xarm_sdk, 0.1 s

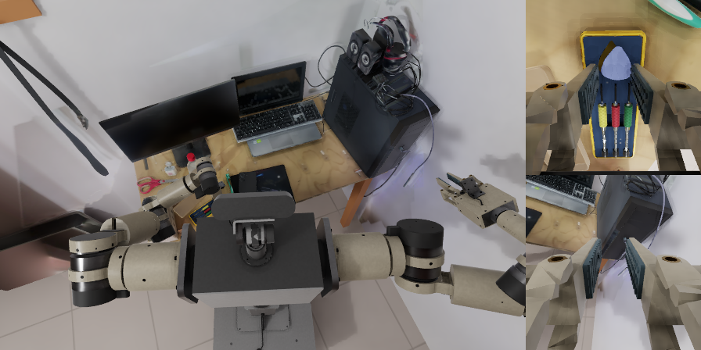R 174 -517 509, 79 4 -62, 31 -88 35, 21. L 362 177 37, 0 1 -100, -81 -58 -1, 28. Camera -188 -18 1236, 49 -1 -87, -5 -100 -2
right.set_servo_cartesian([173.9, -516.6, 508.8, 150.7, -44.9, 41.1])
right.set_gripper_position(238)
left.set_servo_cartesian([362.3, 176.8, 37.4, -179.6, 0.1, -54.6])
left.set_gripper_position(311)

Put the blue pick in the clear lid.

right.set_gripper_position(223)
left.set_servo_cartesian([361.1, 175.9, 30.2, -180.1, 0.1, -54.5])
left.set_gripper_position(299)
